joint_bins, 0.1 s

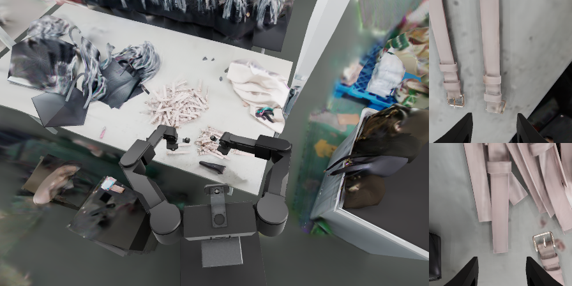R joints -70 23 95 -81 -75 -8 75, 468 -74 80, 1 0 -100, 80 -60 0, 38. L joints 73 -33 -87 59 56 -62 -68, 515 251 100, 0 10 -100, -100 2 1, 35. Camera -139 9 1354, 47 -1 -88, -7 -100 -2

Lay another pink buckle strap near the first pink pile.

130 130 130 126 130 126 124 96 128 128 128 128 128 128 128 92
